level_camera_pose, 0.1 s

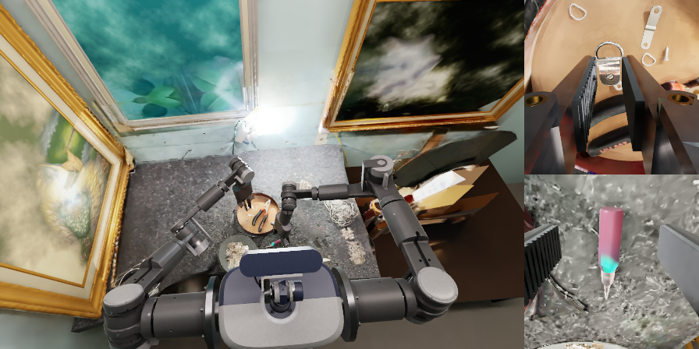R 61 1249 455, -8 100 -4, 46 0 -89, 60. L -88 1229 615, 9 99 -8, 78 -2 63, 16. Camera 1290, -1 84 55, 100 1 0
R515812364492600496546500411060 L478807404509599492578498563016

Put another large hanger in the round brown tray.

R515813363492600496545500411055 L477809405507599492578500563013
